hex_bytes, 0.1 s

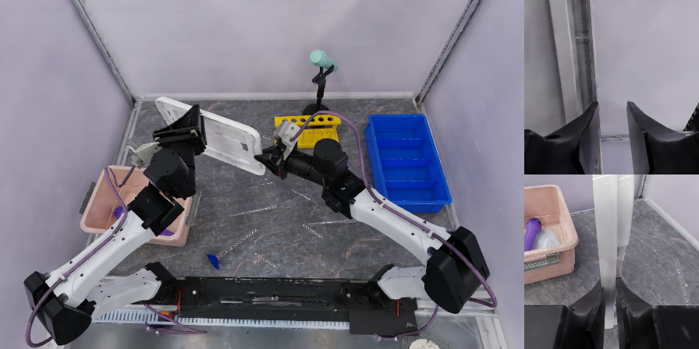R -32 673 444, -89 3 46, 46 -7 88, 10. L -175 561 487, -13 -7 99, -5 -100 -7, 25. Camera 967, -3 87 50, 100 4 0

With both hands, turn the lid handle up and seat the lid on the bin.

800800800800800800FFF80C7FE7B87FD811805B62
